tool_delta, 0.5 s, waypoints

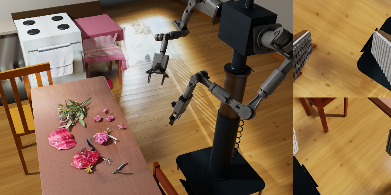R 54 1095 1758, -23 71 -67, -95 -1 32, 81. L 158 1136 1429, -25 95 18, 58 0 81, 60. Base. Camera 1261, 0 56 83, 100 0 0

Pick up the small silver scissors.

R500500500 L500500500500500500501 B525503500
